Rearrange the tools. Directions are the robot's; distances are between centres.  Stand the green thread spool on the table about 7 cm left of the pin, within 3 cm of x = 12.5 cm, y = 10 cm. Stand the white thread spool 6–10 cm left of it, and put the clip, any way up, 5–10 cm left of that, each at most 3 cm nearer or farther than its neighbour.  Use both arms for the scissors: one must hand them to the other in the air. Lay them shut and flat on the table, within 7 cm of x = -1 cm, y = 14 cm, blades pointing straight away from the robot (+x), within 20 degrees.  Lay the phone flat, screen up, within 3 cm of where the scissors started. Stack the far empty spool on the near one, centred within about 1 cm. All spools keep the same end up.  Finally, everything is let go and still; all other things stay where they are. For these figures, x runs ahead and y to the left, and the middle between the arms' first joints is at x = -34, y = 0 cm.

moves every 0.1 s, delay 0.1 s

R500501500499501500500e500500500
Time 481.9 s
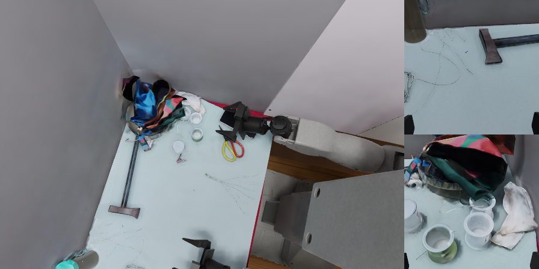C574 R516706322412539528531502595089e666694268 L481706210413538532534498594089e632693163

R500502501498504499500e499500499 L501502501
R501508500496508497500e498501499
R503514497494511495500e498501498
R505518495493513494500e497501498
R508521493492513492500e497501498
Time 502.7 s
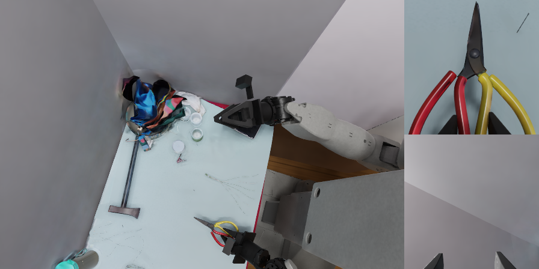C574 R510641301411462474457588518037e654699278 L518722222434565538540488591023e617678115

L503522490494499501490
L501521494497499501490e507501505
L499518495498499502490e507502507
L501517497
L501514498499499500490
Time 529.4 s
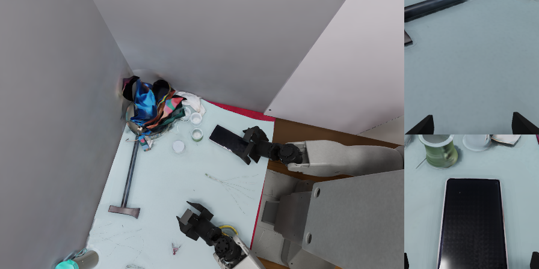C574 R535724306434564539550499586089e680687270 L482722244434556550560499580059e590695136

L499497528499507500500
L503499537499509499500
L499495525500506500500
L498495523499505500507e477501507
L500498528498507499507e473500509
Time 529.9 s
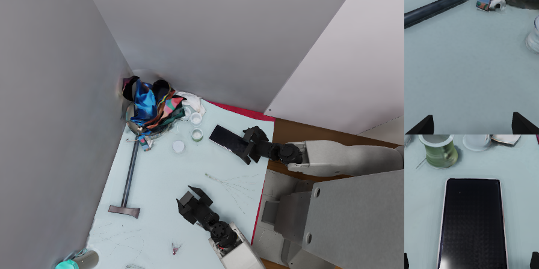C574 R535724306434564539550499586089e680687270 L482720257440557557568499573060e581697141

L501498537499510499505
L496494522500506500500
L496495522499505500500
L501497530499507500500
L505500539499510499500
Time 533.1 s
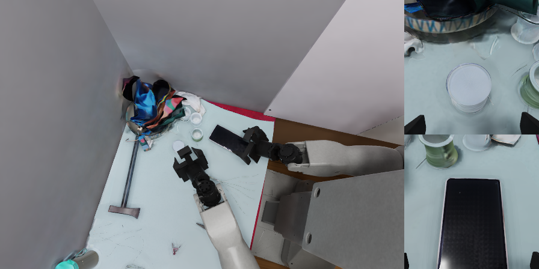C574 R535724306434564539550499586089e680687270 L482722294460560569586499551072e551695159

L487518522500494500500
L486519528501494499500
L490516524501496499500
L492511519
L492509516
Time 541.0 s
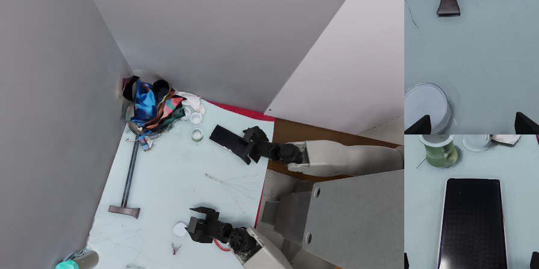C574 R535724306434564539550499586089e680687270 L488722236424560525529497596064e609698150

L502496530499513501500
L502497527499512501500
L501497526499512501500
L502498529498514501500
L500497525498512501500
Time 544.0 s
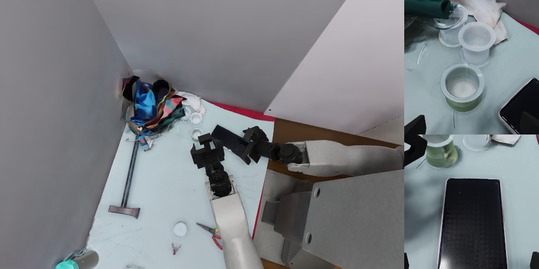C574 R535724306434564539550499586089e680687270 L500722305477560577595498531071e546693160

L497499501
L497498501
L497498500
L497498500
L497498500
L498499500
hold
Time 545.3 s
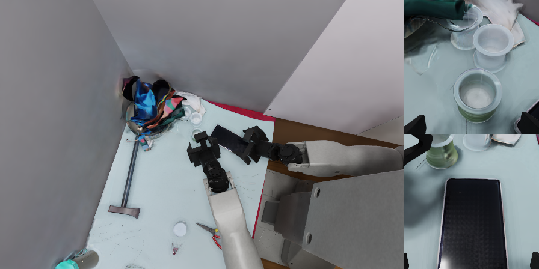C574 R535724306434564539550499586089e680687270 L496725308471560575593500536071e547694165

L496518524500496499500
L498514519
L494511516
L494507509500500500460
L497501504500500500460
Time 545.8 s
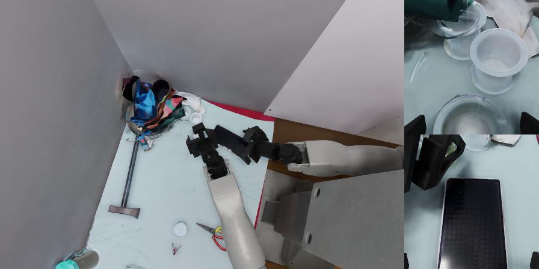C574 R535724306434564539550499586089e680687270 L494734318468560573591500540064e548696176

L501498501501500500460
L501499501500500500460
L502499501500500500460
L502499501500500500460
L502493501
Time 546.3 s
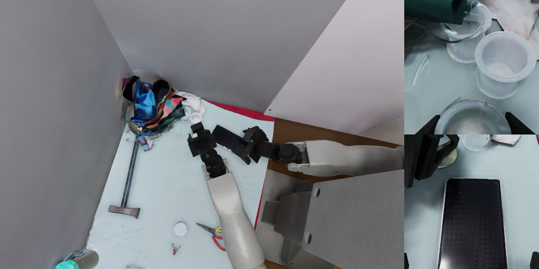C574 R535724306434564539550499586089e680687270 L493734318468560573591500541048e548696177

L501486500
L500474500
L499465499
L499469499
L498477499e490495496
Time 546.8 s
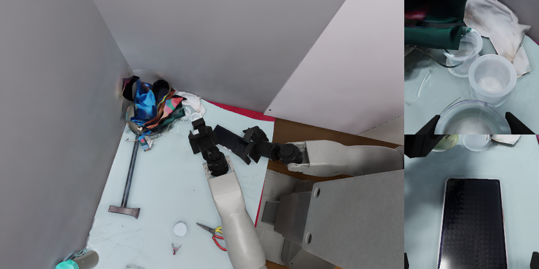C574 R535724306434564539550499586089e680687270 L494723319468560574592500540048e547695177

L497491497e491496496
L495499496
L497502496
L498502497
L499503497
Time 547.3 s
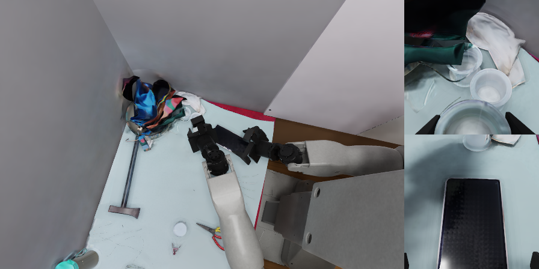C574 R535724306434564539550499586089e680687270 L494718319468559574591499540048e545694176

L499502498
L499502498
L499501499
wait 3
L499500489500497500490
L498499478500495500490
L499499468501492499490
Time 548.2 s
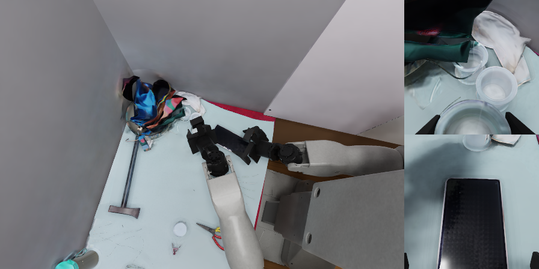C574 R535724306434564539550499586089e680687270 L492717317465559573590501543048e546695175

L501504462500491498490
L503504463500491498490e517504472
L503503464500492499490e515502472
L500500463500492500490
L497498462500490500490
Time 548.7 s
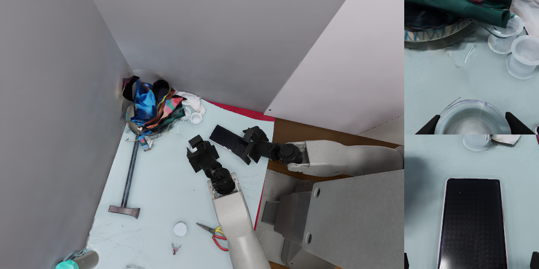C574 R535724306434564539550499586089e680687270 L491718299455560566583500556048e553697163

L501502475500494499490
L504503476501495498490e509499481
L502501470501493499490e510497477
L497498463501490500490
L498502474500494500490
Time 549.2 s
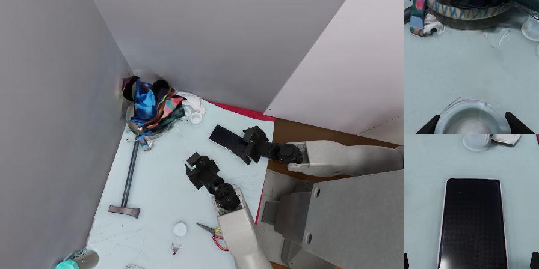C574 R535724306434564539550499586089e680687270 L489717284446560559574500568048e560697153

L503505476500495499490
L502502471501493499490
L498499463501490500490
L501504474500494499490e507495480
L502504476501495499490e506494480
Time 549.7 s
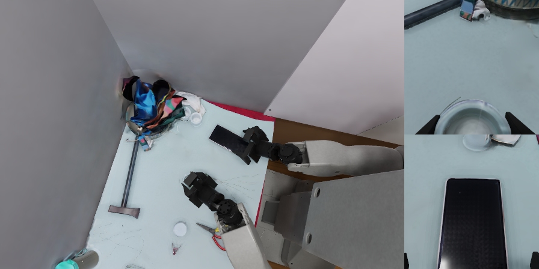C574 R535724306434564539550499586089e680687270 L486717269438559552564500577048e567696145

L498501471501493500490
L492497462501490501490
L501504475500495499490
L504510477500496499490
L500511472501493500490
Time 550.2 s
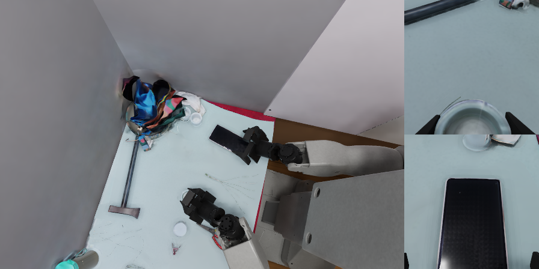C574 R535724306434564539550499586089e680687270 L485718254433560544554500584048e572693135

L498512468501492500490
L501511478500495499490e519499494
L502515492e515502501
L503518500
L504521502
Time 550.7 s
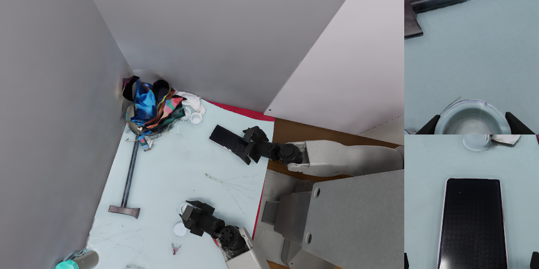C574 R535724306434564539550499586089e680687270 L483723244429559538547500588048e579692131

L501516500
L501512500
L501510501
L502507501e506503505
L502507501e506503505
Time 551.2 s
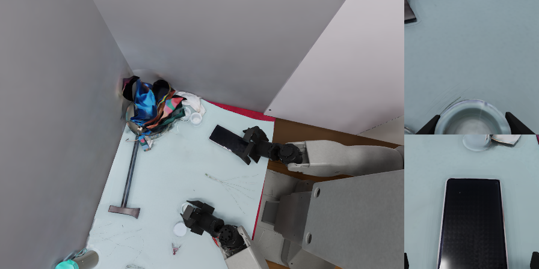C574 R535724306434564539550499586089e680687270 L483730244429559538547499588048e579692131

L503508502
L501509502
L501508502
L502504503501499500515
L501501503501499500515
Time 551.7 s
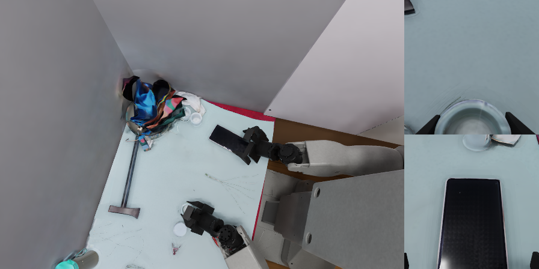C574 R535724306434564539550499586089e680687270 L483733243429560538547500588048e581693132

L501500503501500500514
hold
hold
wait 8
R501500504504500499500 L503493499
R501500508508501497500 L506486497
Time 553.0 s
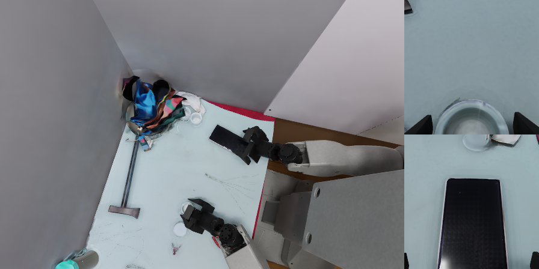C574 R535724306434564540550499586089e679687271 L484733244429559538547499588061e581693132

R501500511511501496493 L513475495
R499500512511500495493 L515468492
R500501510509500495500 L513472491499500500500
R495500514510500495492 L514473491e516498495
R491499518511499495492e487509518 L515470491e518498496
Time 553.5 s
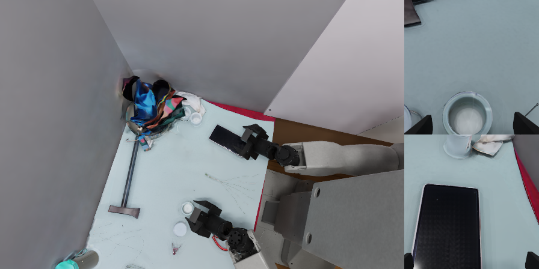C574 R535723311439560551551481584080e677688274 L490721242429559538547499588061e585692129

R489498520511499495500e486509519 L516470493
R481495522508499497493 L517472497
R473496522504498499493 L514472494
R468495523502497500500 L512470492
R480495517 L508482495e510499499
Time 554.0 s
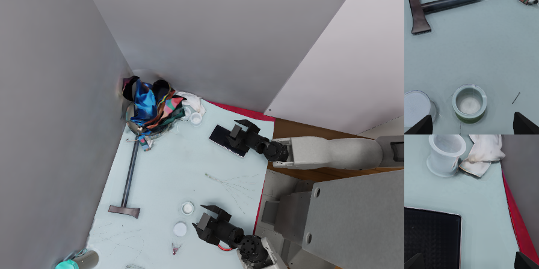C574 R527723320441557557547468582066e668693281 L496707238429559538546499589061e591691127

R479496513498498501500 L506489497e509500502
R473498511493497502500 L505492497
R465496514492496503500 L506489497
R476492515497499503500e479506519 L503490498
R476494510495498503500e480505519 L501496499
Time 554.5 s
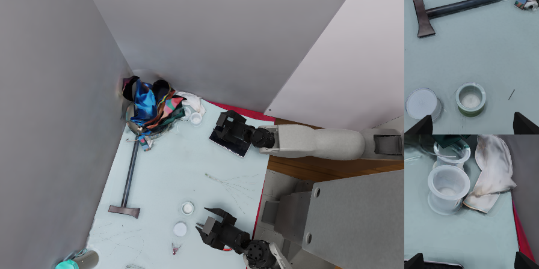C574 R514721327436559550545475586066e657698288 L499701237429559538547499589061e594690126

R472497509490497503500
R468497510489496504500
R468493514492498505500e473505518
R473499508493498504500
R478500508495498503500
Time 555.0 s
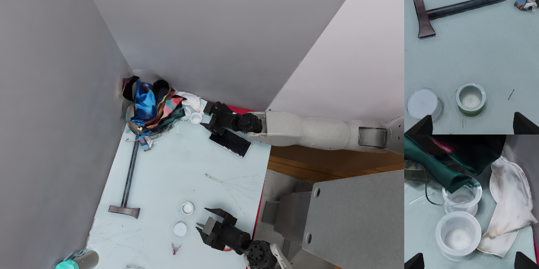C574 R501720332431561538542491590066e646700296 L499701236429559538547499588061e594690126

R482502506495499502500
R486500505496499502500e488499515
R492499504e494498516
R495501505 Le504501503
R500500500500500500500 L500500500
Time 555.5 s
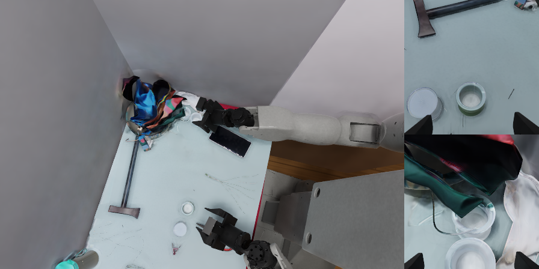C574 R494721333428562532540500592066e641701300 L499701236429560538547500588061e595690126

R500500500 L500500500
hold
hold
hold
hold
hold
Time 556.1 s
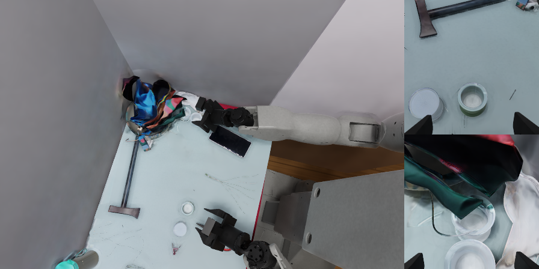C574 R494721333428562532540500592066e640701300 L499701236429560537546499589061e595690127

hold
R500500500e500500498
R499498500501500501500e498502491
R498496500e495504482
R498496500e492505473
R499498498e491505467
R501500498e491504465
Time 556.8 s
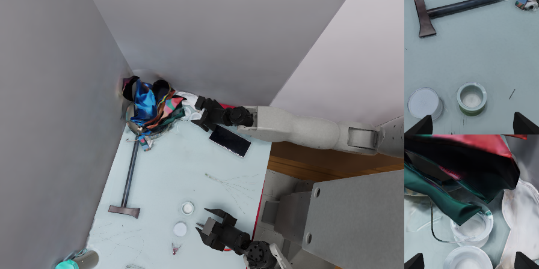C574 R493719334427560533540499592066e638702293 L499701236429560538546499589061e595690127

R502502498e492503465
R504503498499500499500e492502469
R504504498499500498500e493501475
R504503499e496500484
R502502499e498500492
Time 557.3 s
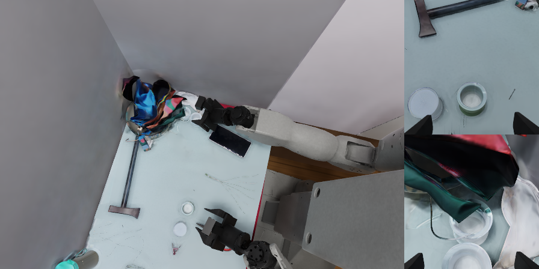C574 R494720333428561532539499592066e634703279 L499701236429560538546499589061e595690127

hold
hold
hold
hold
hold
R498503502
